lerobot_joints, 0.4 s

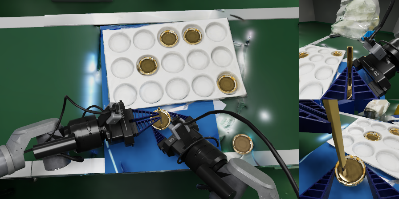R joints -7 -46 47 -112 10 17 -49, 353 -59 65, 68 60 -43, 66 -75 0, 65. L joints -38 51 -71 -94 17 -27 57, 342 -42 163, 28 -96 -7, -95 -28 10, 10. Camera 163 -17 879, 30 -1 -95, 0 -100 1
{"right_j1.pos": -6.7, "right_j2.pos": -45.8, "right_j3.pos": 47.5, "right_j4.pos": -112.3, "right_j5.pos": 10.3, "right_j6.pos": 16.6, "right_j7.pos": -49.1, "right_grip.pos": 63, "left_j1.pos": -38.2, "left_j2.pos": 51.2, "left_j3.pos": -70.6, "left_j4.pos": -93.9, "left_j5.pos": 17.2, "left_j6.pos": -27.0, "left_j7.pos": 57.2, "left_grip.pos": 9}

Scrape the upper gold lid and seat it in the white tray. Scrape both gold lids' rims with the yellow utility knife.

{"right_j1.pos": -6.7, "right_j2.pos": -45.8, "right_j3.pos": 47.5, "right_j4.pos": -112.3, "right_j5.pos": 10.3, "right_j6.pos": 16.6, "right_j7.pos": -49.1, "right_grip.pos": 23, "left_j1.pos": -36.2, "left_j2.pos": 52.5, "left_j3.pos": -70.0, "left_j4.pos": -97.6, "left_j5.pos": 17.2, "left_j6.pos": -24.9, "left_j7.pos": 58.9, "left_grip.pos": 0}
